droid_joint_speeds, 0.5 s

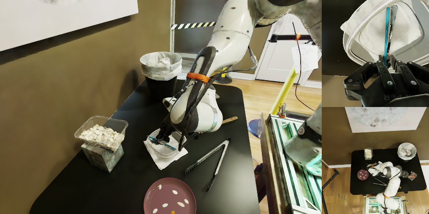R joints -23 47 42 -132 44 211 -64, 578 120 76, 49 15 -86, -30 95 0, 26. Camera 364 560 628, 33 -73 -60, -92 -39 -3

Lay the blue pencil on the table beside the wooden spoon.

[0.03, -0.02, -0.04, -0.01, -0.04, -0.02, 0.06, 0.70]
